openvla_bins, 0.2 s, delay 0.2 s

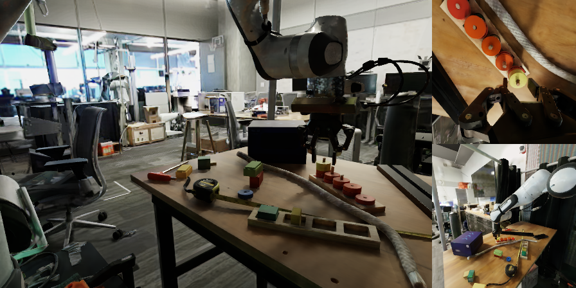R 287 42 702, 9 96 27, -84 -7 53, 41. Camera 257, -3 -98 -21

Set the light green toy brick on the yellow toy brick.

125 111 124 128 131 129 173
